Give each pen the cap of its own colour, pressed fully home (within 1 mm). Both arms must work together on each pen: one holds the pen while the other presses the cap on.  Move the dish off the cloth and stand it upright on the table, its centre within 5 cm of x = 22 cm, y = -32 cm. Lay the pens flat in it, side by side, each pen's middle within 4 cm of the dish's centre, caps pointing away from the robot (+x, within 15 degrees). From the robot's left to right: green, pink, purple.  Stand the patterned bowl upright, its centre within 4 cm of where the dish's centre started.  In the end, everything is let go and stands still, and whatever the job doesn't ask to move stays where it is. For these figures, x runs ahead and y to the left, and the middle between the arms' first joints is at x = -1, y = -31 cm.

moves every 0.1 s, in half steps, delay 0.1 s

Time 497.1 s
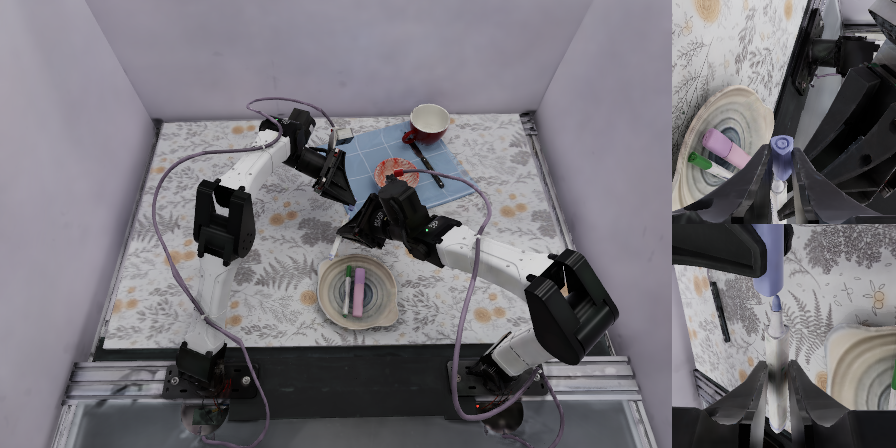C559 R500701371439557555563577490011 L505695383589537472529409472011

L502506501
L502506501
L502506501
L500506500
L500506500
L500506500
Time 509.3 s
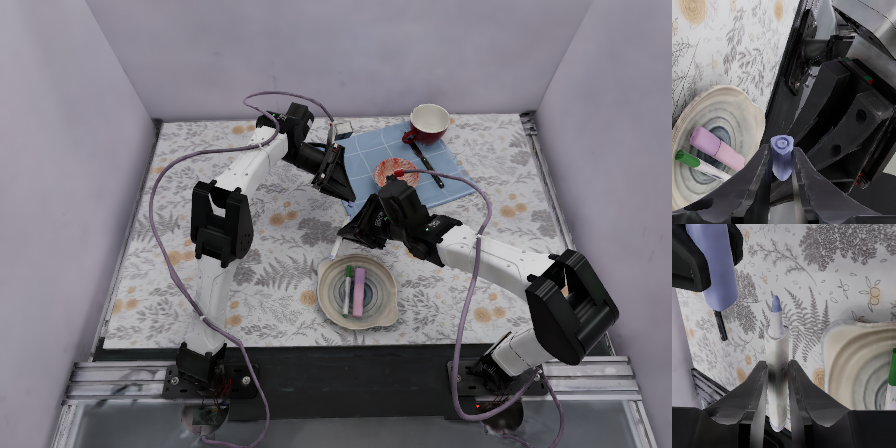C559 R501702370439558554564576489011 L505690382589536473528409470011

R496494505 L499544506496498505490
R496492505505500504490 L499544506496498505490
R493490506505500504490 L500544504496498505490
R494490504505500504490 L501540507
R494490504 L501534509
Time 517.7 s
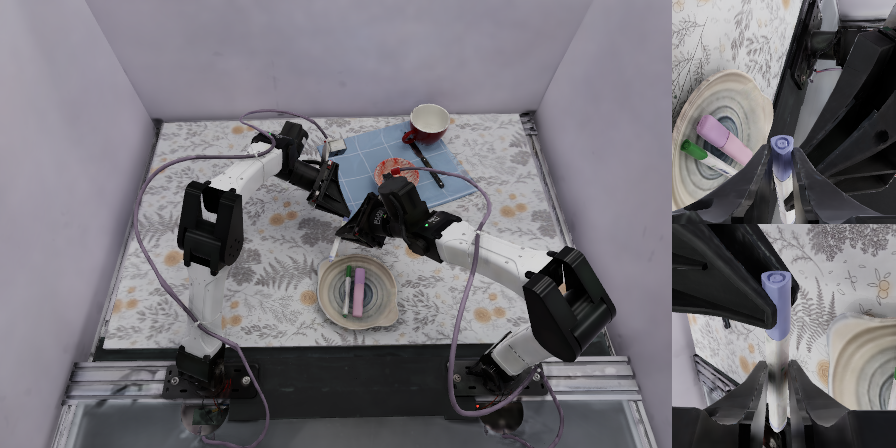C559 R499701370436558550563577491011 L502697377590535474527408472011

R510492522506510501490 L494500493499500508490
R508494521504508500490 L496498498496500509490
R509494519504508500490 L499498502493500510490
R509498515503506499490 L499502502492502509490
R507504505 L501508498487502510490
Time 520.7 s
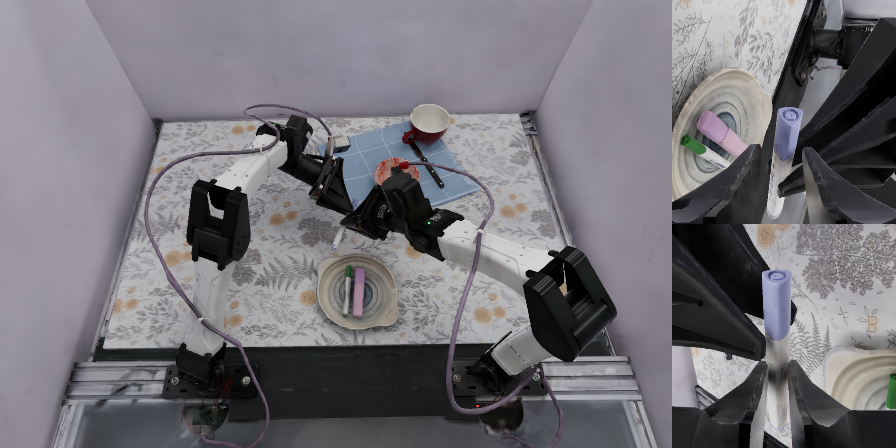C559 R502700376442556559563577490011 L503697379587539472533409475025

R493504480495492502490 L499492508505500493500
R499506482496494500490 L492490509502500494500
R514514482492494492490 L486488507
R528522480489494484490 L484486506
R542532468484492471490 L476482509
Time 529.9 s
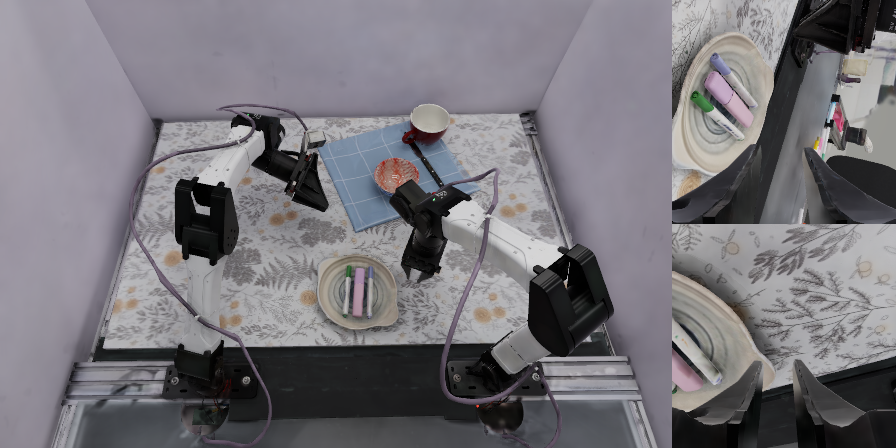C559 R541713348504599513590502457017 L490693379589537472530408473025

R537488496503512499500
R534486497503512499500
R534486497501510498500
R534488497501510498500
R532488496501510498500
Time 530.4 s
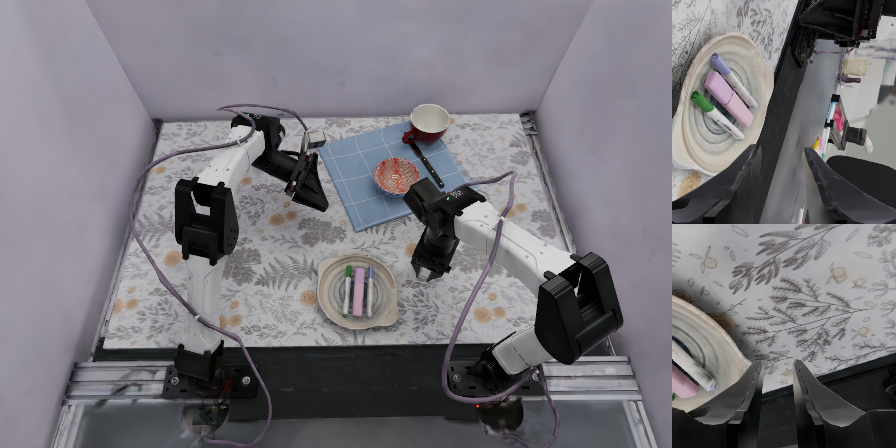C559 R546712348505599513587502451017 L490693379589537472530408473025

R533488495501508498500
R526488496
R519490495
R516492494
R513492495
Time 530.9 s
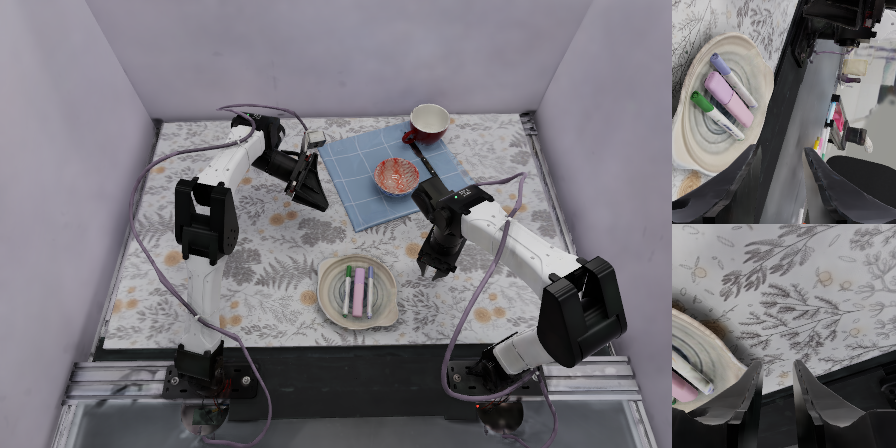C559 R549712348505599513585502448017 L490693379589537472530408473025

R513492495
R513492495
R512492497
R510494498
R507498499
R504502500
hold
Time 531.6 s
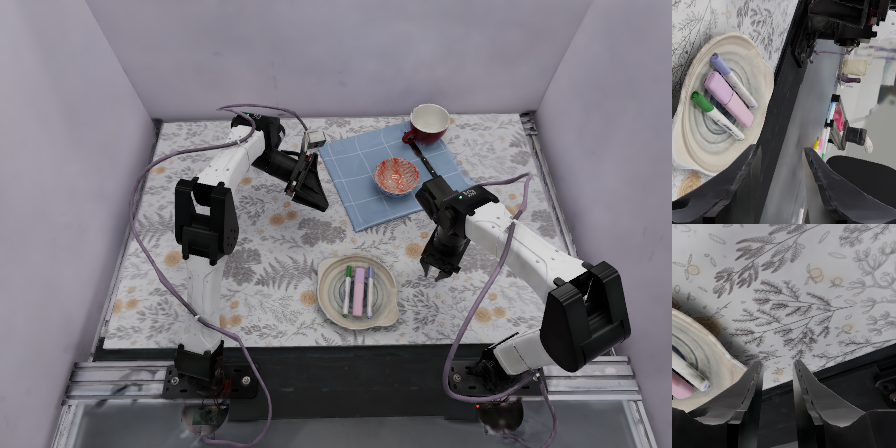C559 R550711347506599513585502447017 L490693379589537472530408473025

hold
hold
hold
hold
hold
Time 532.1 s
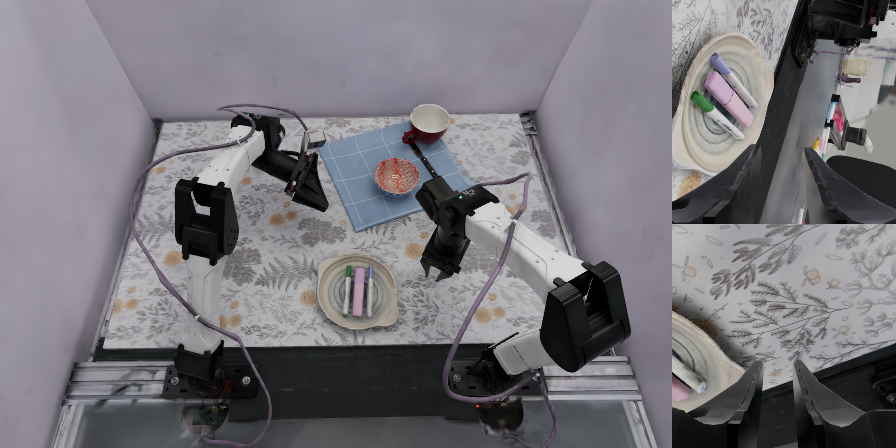C559 R551711347506599513585502448017 L490693379589537472530408473025

hold
hold
hold
hold
hold
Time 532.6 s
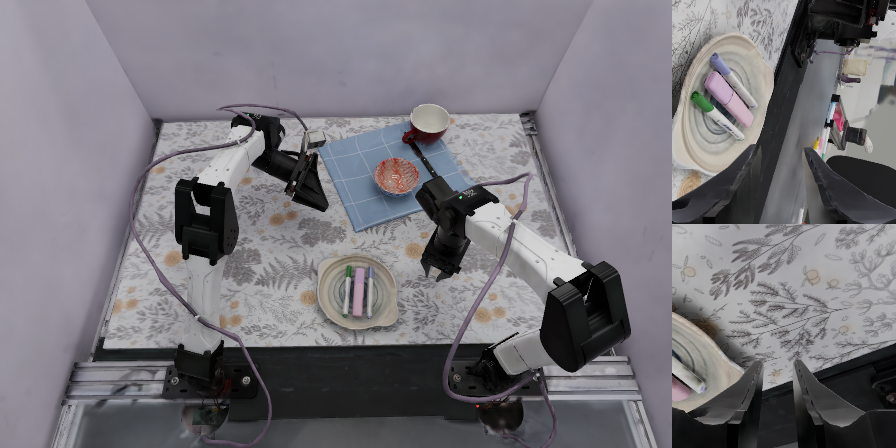C559 R551711347506599513585501448017 L490693379589537472530408473025

hold
hold
hold
hold
hold
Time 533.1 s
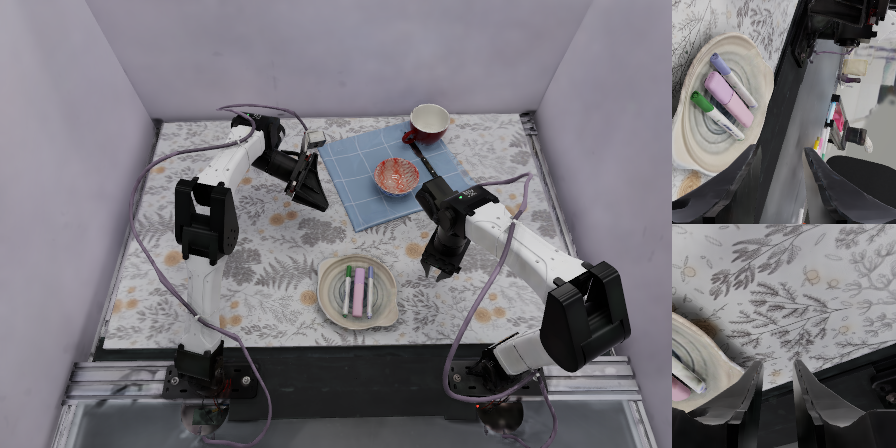C559 R551711347506599513585501448017 L490693379589537472530408473025

done
